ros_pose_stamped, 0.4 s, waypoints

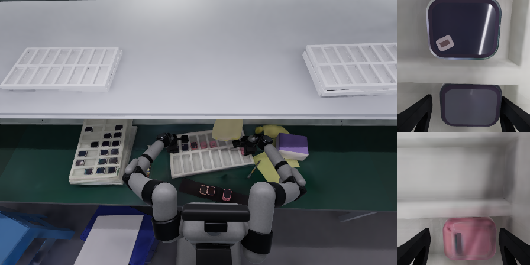R 487 -216 34, -5 25 -97, 99 17 0, 61. L 505 220 21, 2 -17 -99, -99 -16 0, 59. Camera -109 26 1220, 52 3 -85, 2 -100 -3
right_pose: {position: {x: 0.4870, y: -0.2155, z: 0.0345}, orientation: {x: -0.638, y: -0.759, z: -0.081, w: 0.099}}
right_gripper: {position: 0.0608}
left_pose: {position: {x: 0.5054, y: 0.2201, z: 0.0213}, orientation: {x: 0.758, y: -0.647, z: 0.063, w: 0.056}}
left_gripper: {position: 0.0592}

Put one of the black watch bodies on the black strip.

right_pose: {position: {x: 0.4883, y: -0.2135, z: 0.0225}, orientation: {x: -0.633, y: -0.764, z: -0.085, w: 0.098}}
right_gripper: {position: 0.0623}
left_pose: {position: {x: 0.5053, y: 0.2201, z: 0.0213}, orientation: {x: 0.758, y: -0.647, z: 0.062, w: 0.056}}
left_gripper: {position: 0.0604}
